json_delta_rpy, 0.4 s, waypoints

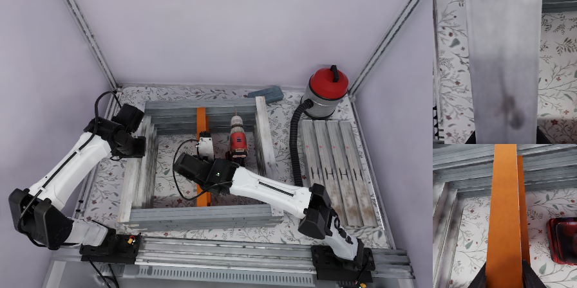R 270 91 181, 69 20 -70, 12 -98 -17, 34. L 291 323 177, 27 7 -96, 7 -100 -5, 33. Camera -99 15 955, 49 3 -87, 5 -100 -1

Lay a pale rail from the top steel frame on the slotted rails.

{"right": {"position": {"x": 7.2, "y": -8.7, "z": -1.4}, "rotation": {"roll": 0.1, "pitch": 0.0, "yaw": -2.6}, "grip": 0.11}, "left": {"position": {"x": 7.4, "y": 39.8, "z": 1.8}, "rotation": {"roll": -0.3, "pitch": -0.1, "yaw": 1.0}, "grip": 0.10}}
